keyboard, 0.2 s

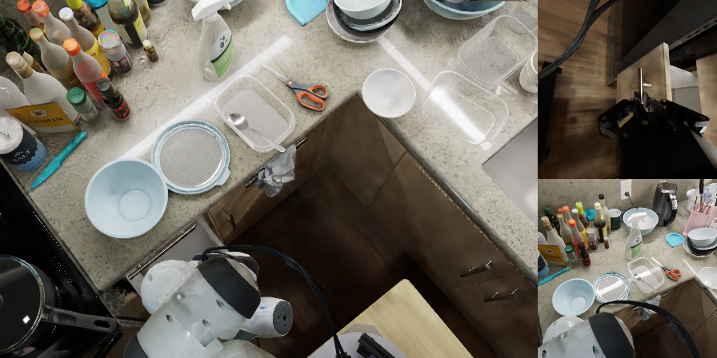R -181 1462 48, -62 78 3, -56 -48 67, 16. Camera 1258, 0 96 28, 100 0 0

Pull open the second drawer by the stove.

> d18 s21 k3 l3 z3
